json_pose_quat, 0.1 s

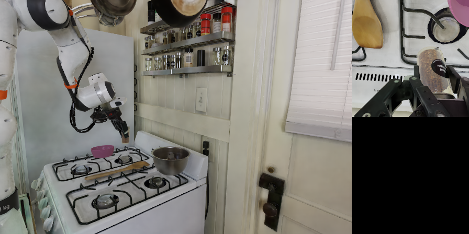R 527 312 170, 40 -3 -92, -1 100 -4, 42. Camera 68 -656 451, 64 75 -17, 76 -64 2
{"arm": {"position": [0.527, 0.312, 0.170], "rotation": [0.205, -0.008, 0.979, -0.019], "gripper": 0.042}}

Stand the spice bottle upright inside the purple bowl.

{"arm": {"position": [0.489, 0.338, 0.174], "rotation": [0.218, 0.001, 0.975, -0.036], "gripper": 0.001}}
